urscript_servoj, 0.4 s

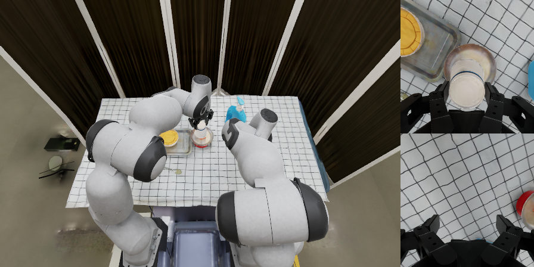R joints -34 -24 37 -160 36 140 134, 375 -231 163, 7 14 -99, 43 89 16, 85. L joints -38 15 10 -118 -3 131 -100, 513 -23 172, -2 1 -100, 48 -87 -2, 52. Camera -112 -34 1114, 52 1 -85, 2 -100 0
servoj([-0.5926, -0.4138, 0.6443, -2.7994, 0.6305, 2.4434, 2.3398]) # right
rq_move(0) # right
servoj([-0.6663, 0.2540, 0.1828, -2.0539, -0.0595, 2.2821, -1.7395]) # left
rq_move(100) # left

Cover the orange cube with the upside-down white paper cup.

servoj([-0.6744, 0.2534, 0.1844, -2.0614, -0.0673, 2.3084, -1.7560]) # left
rq_move(220) # left
